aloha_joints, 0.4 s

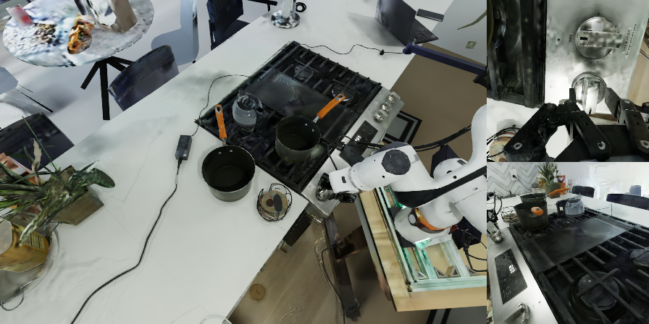R joints 17 -29 -30 -161 -39 144 -34, 397 -91 32, 20 -18 -96, -76 59 -27, 44. Camera 724 268 893, -2 -51 -86, -100 5 0
[0.297, -0.509, -0.523, -2.802, -0.682, 2.510, -0.590, 0.50]

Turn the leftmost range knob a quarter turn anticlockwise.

[0.318, -0.508, -0.545, -2.793, -0.695, 2.497, -0.588, 0.50]
